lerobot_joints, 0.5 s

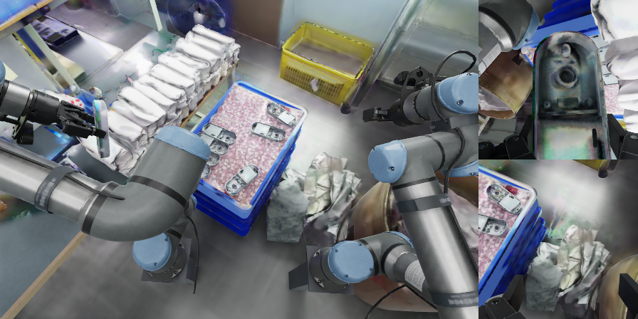R joints -73 -55 -112 -76 82 15, 377 -369 424, 48 0 -88, -2 -100 -1, 87. L joints -16 -78 -85 -144 70 -53, 278 447 444, 18 -62 -76, 77 57 -29, 66. Camera -136 39 1046, 49 2 -87, 6 -100 1
{"right_j1.pos": -73.3, "right_j2.pos": -54.6, "right_j3.pos": -111.5, "right_j4.pos": -76.1, "right_j5.pos": 82.1, "right_j6.pos": 14.8, "right_grip.pos": 100, "left_j1.pos": -16.4, "left_j2.pos": -77.6, "left_j3.pos": -84.8, "left_j4.pos": -143.7, "left_j5.pos": 70.0, "left_j6.pos": -53.1, "left_grip.pos": 76}

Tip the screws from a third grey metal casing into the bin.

{"right_j1.pos": -73.3, "right_j2.pos": -54.6, "right_j3.pos": -111.5, "right_j4.pos": -76.1, "right_j5.pos": 82.1, "right_j6.pos": 14.8, "right_grip.pos": 100, "left_j1.pos": -46.1, "left_j2.pos": -70.8, "left_j3.pos": -85.6, "left_j4.pos": -143.2, "left_j5.pos": 82.6, "left_j6.pos": -71.0, "left_grip.pos": 41}
